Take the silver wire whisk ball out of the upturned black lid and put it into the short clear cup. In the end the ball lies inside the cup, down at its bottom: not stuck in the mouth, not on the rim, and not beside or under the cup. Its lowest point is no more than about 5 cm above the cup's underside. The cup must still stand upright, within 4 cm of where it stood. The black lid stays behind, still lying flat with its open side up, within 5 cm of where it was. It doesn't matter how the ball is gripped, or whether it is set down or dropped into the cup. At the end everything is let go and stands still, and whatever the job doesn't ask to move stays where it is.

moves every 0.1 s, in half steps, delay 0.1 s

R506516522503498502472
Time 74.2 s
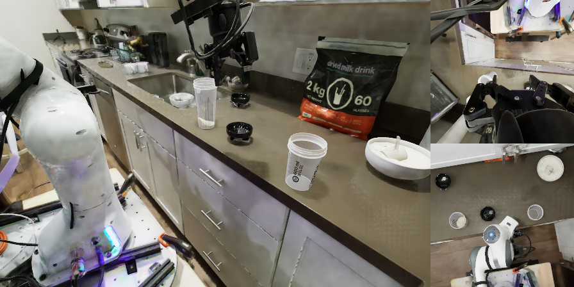C531 R509542381513596476437527573088e400468332

R510530543505496503472
R518546566509496505474
R521556579510494506485
R522558582511496509495
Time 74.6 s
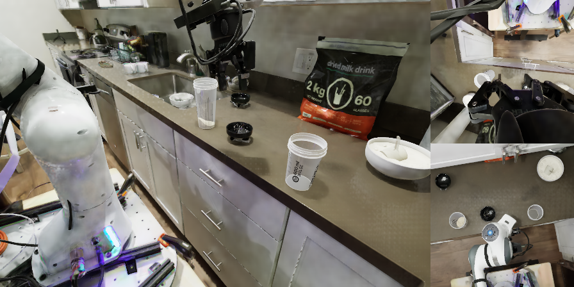C531 R510546386512597479435524572062e402467333

R522558582511496509500
R525556586511496509500
R526552587512496507500
R528550588512496507500
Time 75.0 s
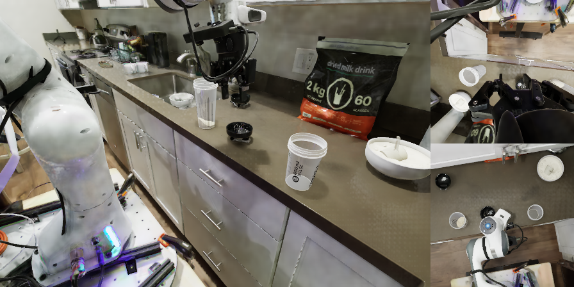C531 R512555397509598484432518571060e411464338

R530550589512496507500
R531550587511496509500
R531552587511496509500
R531556587511494509500
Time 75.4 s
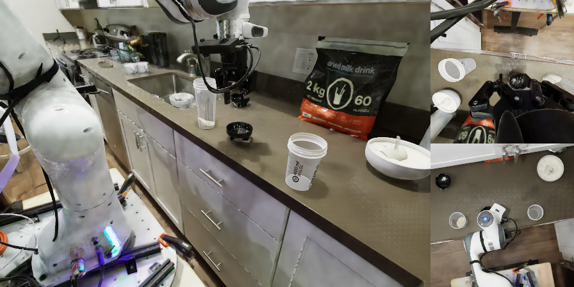C531 R515564408506599490430512570060e419463344

R532556585511494509500
R530554577509492508500
R527548569509494508500
R524540558509494505500
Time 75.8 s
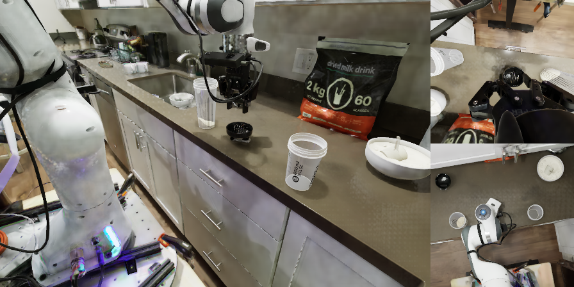C531 R517572419503600495428506569060e428462351

R520530549509494505500
R518520538507494504500
R514516531505496503500
R513514526
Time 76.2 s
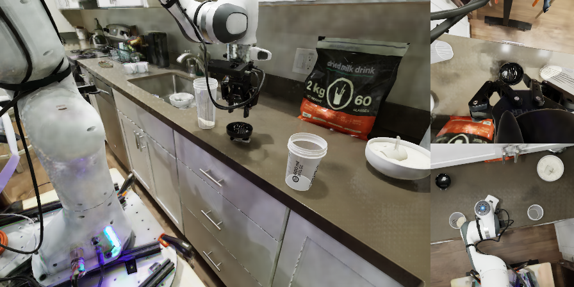C531 R519578425501600498427502568060e434463356

R512514523
R510514522
R510514522
R510516522
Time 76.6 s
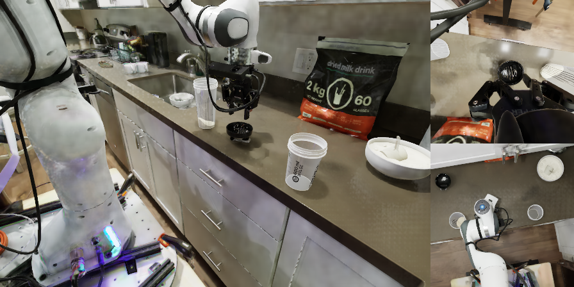C531 R520580426501600498427502568060e436464358

R510512519
R509506517
R507500516
R507498516
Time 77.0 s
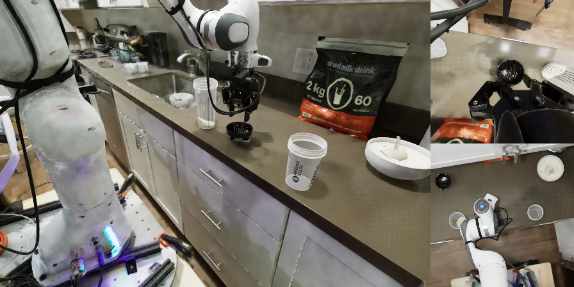C531 R520583427501600498426502568060e437464359

R508496514
R506496513
R506498510
R505500507
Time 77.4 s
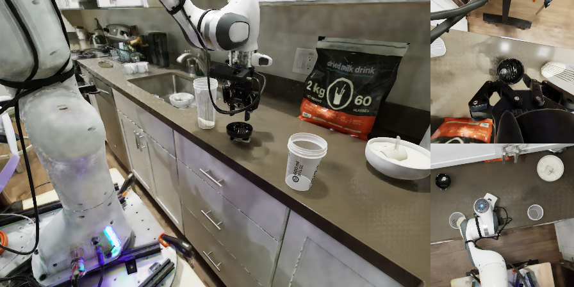C531 R521582428501600499426501568060e438464359

R502502504
hold
hold
hold
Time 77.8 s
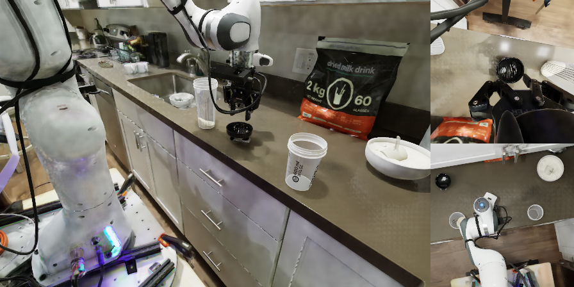C531 R521582429500600499426501567060e438464360

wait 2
R502514497
R503532495
R503546495
R500552493
R499544490
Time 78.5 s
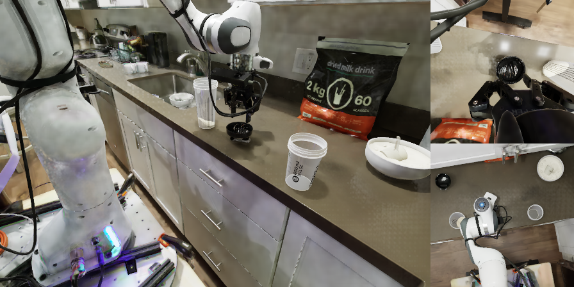C531 R522585430501600500426501567060e440465361

R497536489
R497530489
R497526489
R495524488
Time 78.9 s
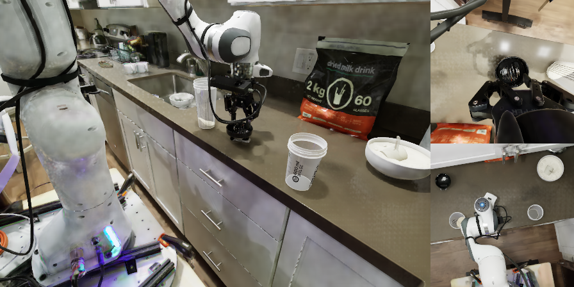C531 R522591430500600499426501567060e443466364

R495524488
R495522488
R495520488
R495518488
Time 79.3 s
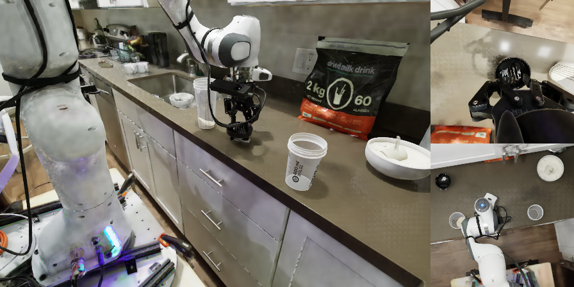C531 R522594430500600499426501567060e444466365

R495514488
R495510488
R495508488502500501460
R495506488502500501460
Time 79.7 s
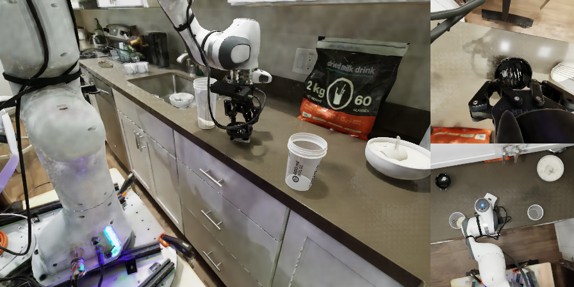C531 R522595430500600499426501567059e445467365

R495504488500500500460
R497500489500500500460
R496498491500500500463
R497498494500500500473
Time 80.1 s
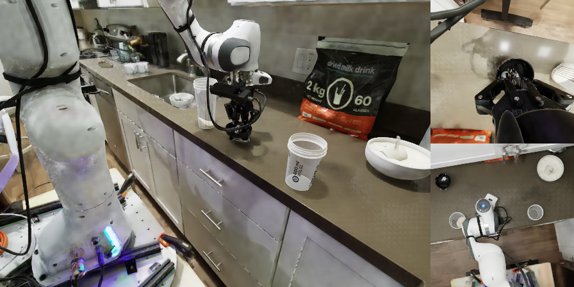C531 R522596429500600500426500567024e445467365

R497498494500500500479
R498498496500500500479
R498498496500500500480
hold
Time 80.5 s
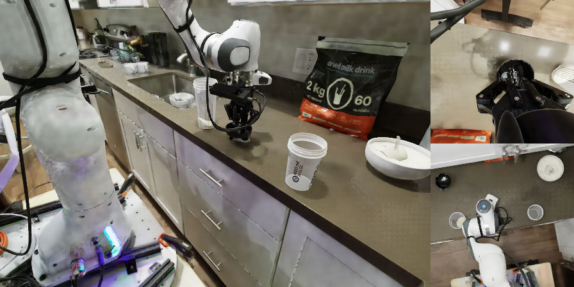C531 R522596428500600500426500567021e444467365

hold
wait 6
R501470503
R501444503
R501402498
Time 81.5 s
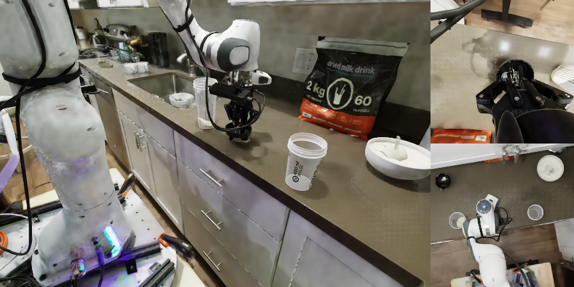C531 R522595428500600500426500567021e443466364

R502368497
R511350481
R519346467
R535364439
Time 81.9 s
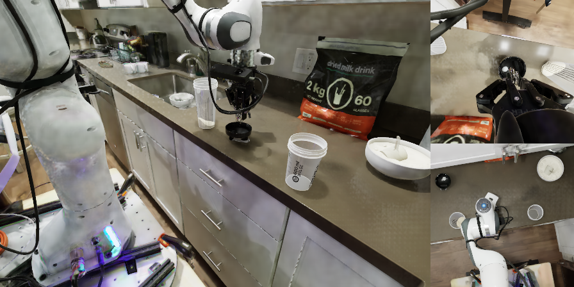C531 R522578427501600501426500567021e437464358

R547384419
R554422411
R554450411
R552470417
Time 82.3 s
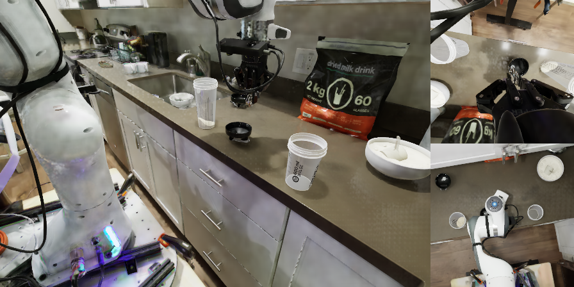C531 R529562416501600502426499567021e431463351

R551484419495498501490
R553488420495498501490
R554490418495498501490
R541490441494500503490
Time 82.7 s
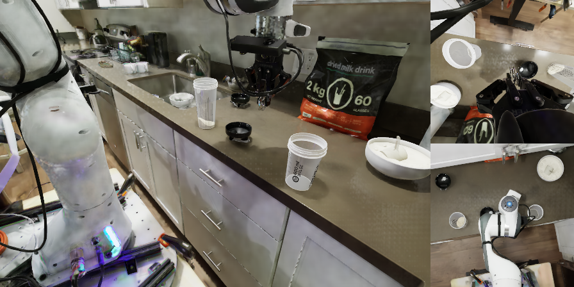C531 R536560403501600503426499567021e431463349

R542492439492500502490
R546494436492498502490
R555496425492498502490
R547496442492500502490
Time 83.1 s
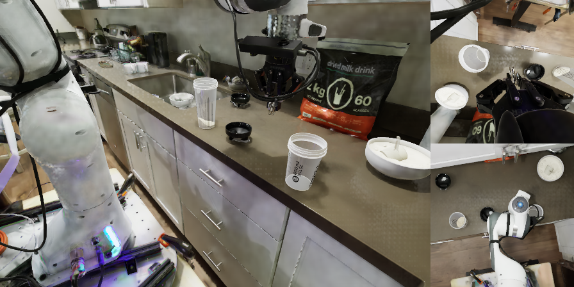C531 R540559393501600503426499567021e431463348

R549498438492500502490
R553498436492500502490
R558498427492498502490
R550498441494498503490
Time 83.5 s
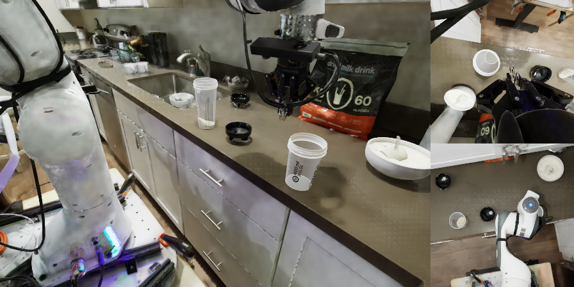C531 R546559384501600503426499567021e433463348

R548500445494500503490
R543502453494500503490
R541504457494500503490
R541504461494500503490
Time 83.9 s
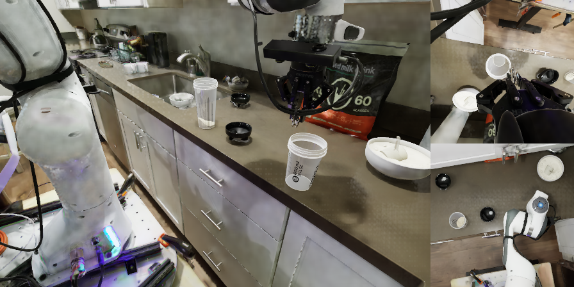C531 R550559375502600503426499567021e435463348

R537504468494500503490
R532508477494500503490
R528510484495500504490
R526512487495500504490
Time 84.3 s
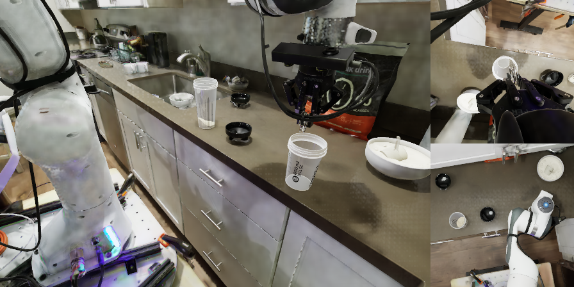C531 R553560370501600502426500567021e437463348

R528514488
R527514490
R528514491
R526510494
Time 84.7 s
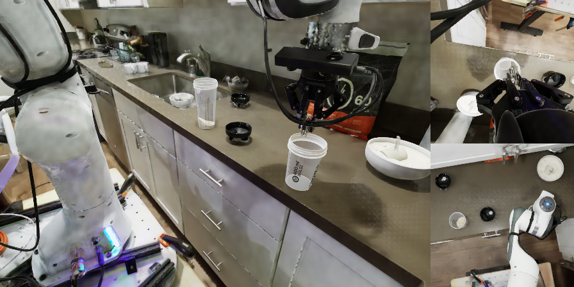C531 R554562368500600501426499567021e439464349

R526506499
R525502501
R526500503
R526500503
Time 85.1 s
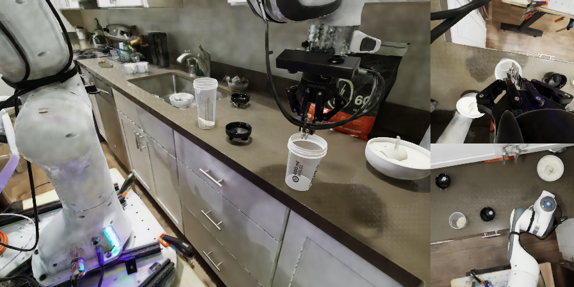C531 R554563367499600501426499567021e440464349

R521502503
R515504502
R509502501
hold
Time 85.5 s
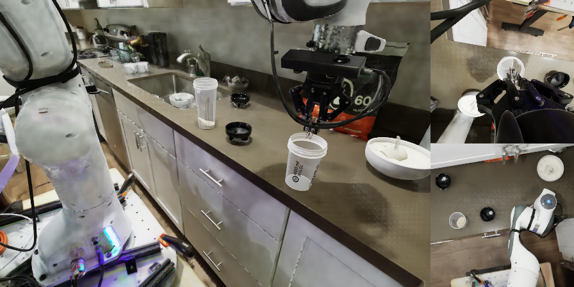C531 R557563368500600500426500567021e442464350

hold
R496496500
R493498500
R493498500
R493498500
R493498500
R493498500
R493498500
R493498500
R493498500
R493498500
R493500500
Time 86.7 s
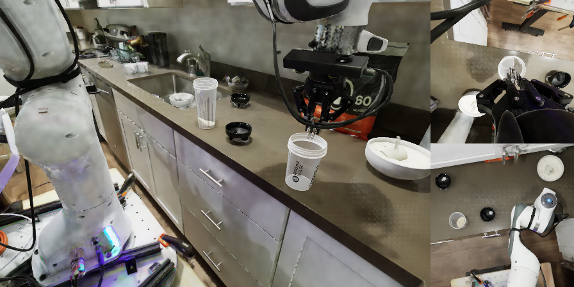C531 R558563368500600500426500567021e443464350

R495502501
R496502500
R497502501
hold
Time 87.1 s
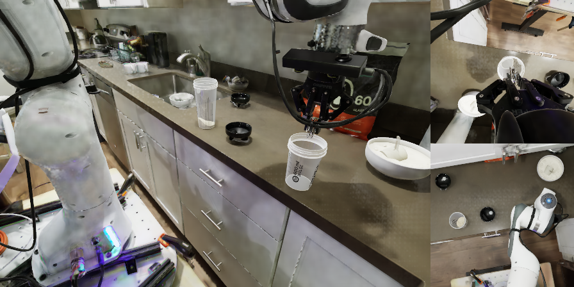C531 R557563368500600500426500567021e442464350

hold
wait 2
R501500498499500497540
R501500498499500497540
R503500499499500497540
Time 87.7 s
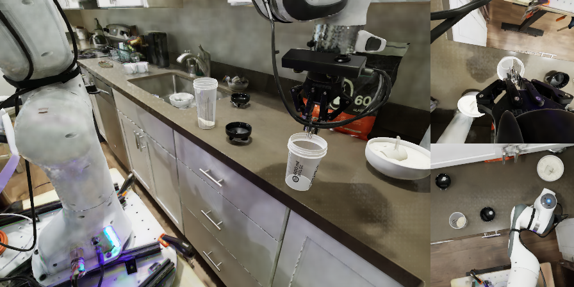C531 R556563368499600500426499567026e442464350

R503502499499500497535
R505502499498500499526
R505502499498500499517
R505502499498500499507
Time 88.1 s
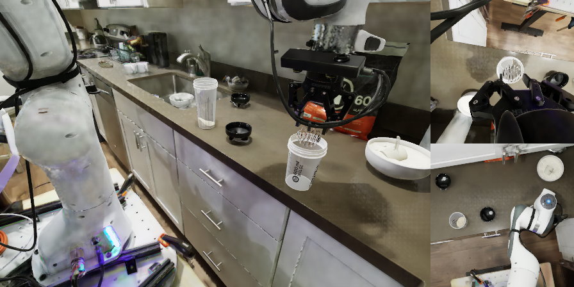C531 R556563368499600500426499567063e442464350

R505502499
R505502499
R504502498
R503502499
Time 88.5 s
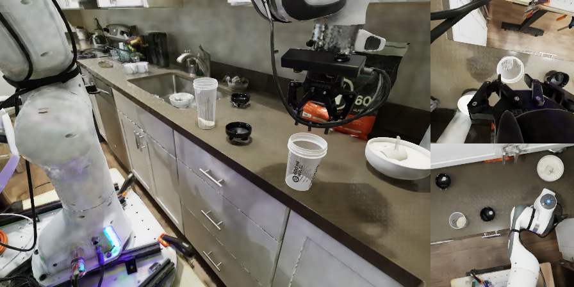C531 R556563368500600500426500567066e442464350

hold
hold
hold
R503484499500500500523
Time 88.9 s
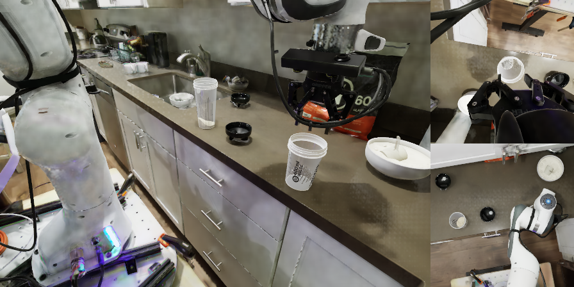C531 R557563368500600500425500567066e442464350

R503466499500500500523
R503444499500500500520
R500424500500502500510
R494420499
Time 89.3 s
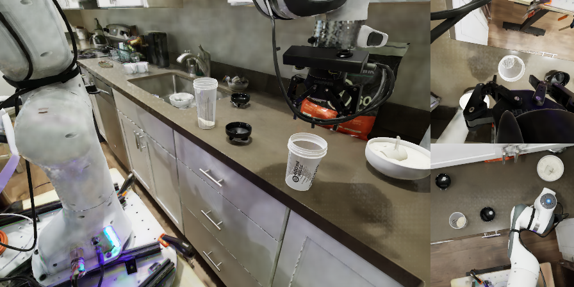C531 R558561368501600500425501566088e442464350

R491422499
R488444500
R488466500
R488482500499500506500
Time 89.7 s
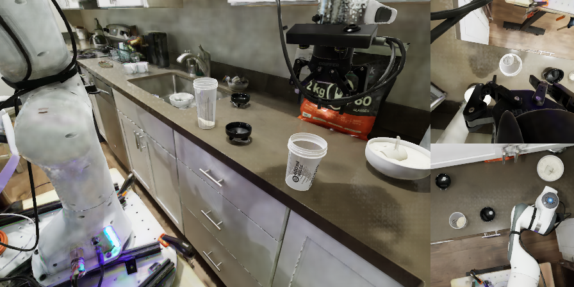C531 R558552368503600500425502567088e439464349

R489488498499500506500
R489488498499500506500
R491488499
R494488499
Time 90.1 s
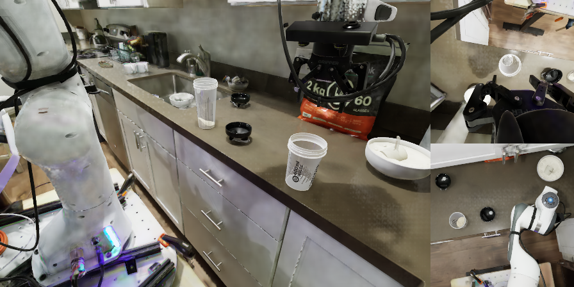C531 R557551368501600500425501567088e439464349

R497492501
R500496500
hold
hold
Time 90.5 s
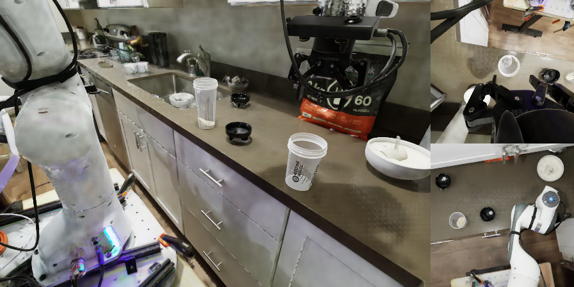C531 R557549368500600500425500567088e439464349

hold
hold
hold
hold
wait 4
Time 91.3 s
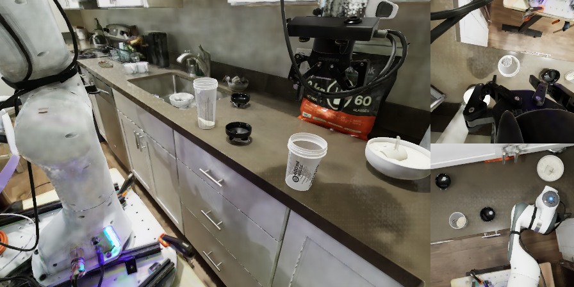C531 R557550368500600499425500567088e439464349

hold
hold
hold
hold
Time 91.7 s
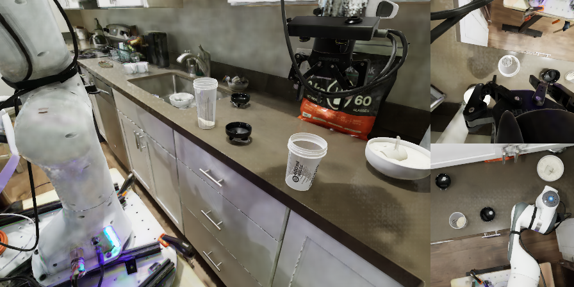C531 R557549368500600499425500567088e439464349

hold
